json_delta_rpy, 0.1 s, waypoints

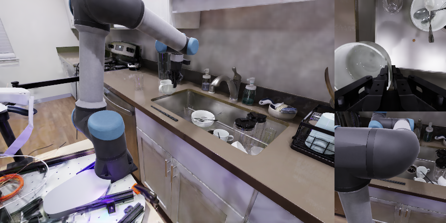R 528 243 109, -2 9 -100, 8 -99 -10, 6. Camera -141 -517 426, 56 70 -45, 78 -63 0

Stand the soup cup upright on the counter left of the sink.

{"arm": {"position": {"x": -43.7, "y": 92.0, "z": 13.3}, "rotation": {"roll": -0.3, "pitch": -0.1, "yaw": 0.0}, "grip": 0.00}}
